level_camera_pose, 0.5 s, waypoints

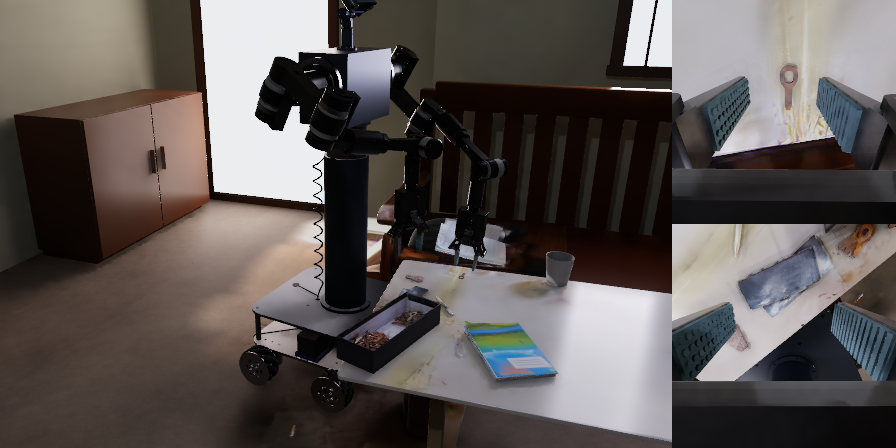R 229 735 1764, 0 100 0, -87 0 -49, 76. L 446 843 1902, -4 99 10, -89 -8 46, 55. Base. Camera 894, 0 34 94, 100 0 0
R557684691500600500413500451076 L612711725496599510411492546055 B500500500

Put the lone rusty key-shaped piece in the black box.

R558684691500600500413500451077 L612711725496599511411491545055
